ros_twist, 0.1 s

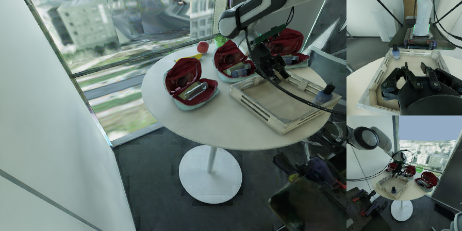R 495 -58 103, -86 -17 -47, -16 98 -6, 49. Camera 146 562 500, 67 -26 -70, -43 -90 -8

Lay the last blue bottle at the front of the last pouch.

twist: {linear: {x: -0.049, y: -0.057, z: 0.007}, angular: {x: -0.02, y: 0.12, z: 0.30}}
gripper: {position: 0.049}
